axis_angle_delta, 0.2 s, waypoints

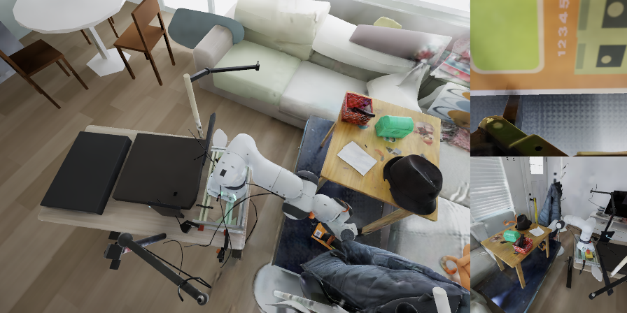R 664 -60 2, 17 34 -93, -89 46 1, 87. Camera 68 -441 1499, -7 47 -88, 99 15 0

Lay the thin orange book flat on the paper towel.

position: 0.0 -0.7 0.2; rotation: -0.22 0.12 -0.97 2.6
